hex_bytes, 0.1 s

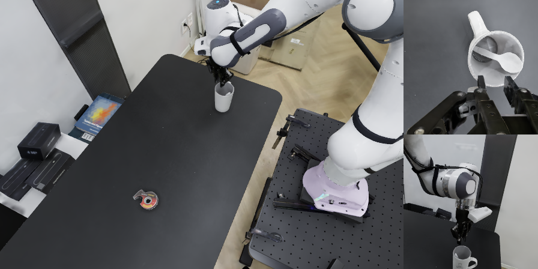R 75 768 717, 8 100 0, 67 -5 -74, 29. Camera 944, 0 86 51, 100 0 0

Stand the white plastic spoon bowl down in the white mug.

7F481E80280B80A820AF0
